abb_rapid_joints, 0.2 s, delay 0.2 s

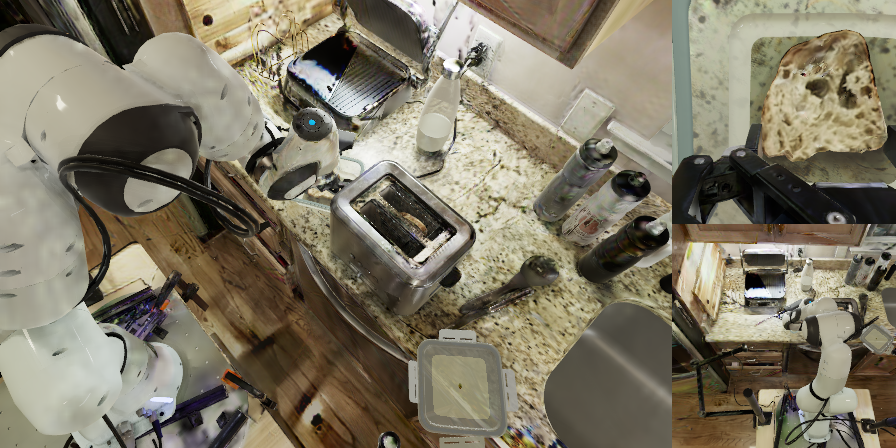R joints -1 24 9 -134 11 169 143, 551 80 12, 16 13 -98, 54 -84 -2, 86. Camera 196 -345 872, 32 35 -88, 73 -68 0
MoveAbsJ [-1.4,23.9,8.9,-133.9,11.3,168.8,143.1], vmax, fine, tool0;
g_MoveTo 86.0;

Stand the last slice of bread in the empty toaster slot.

MoveAbsJ [-1.1,18.7,8.6,-135.1,11.3,164.9,143.9], vmax, fine, tool0;
g_MoveTo 80.4;
